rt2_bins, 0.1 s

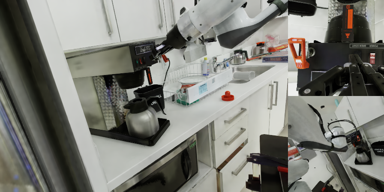R 546 -216 375, 90 -13 -42, 14 99 -1, 0. Camera 222 349 418, 56 -78 -29, -83 -53 -18

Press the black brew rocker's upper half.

0 130 128 128 128 128 128 254
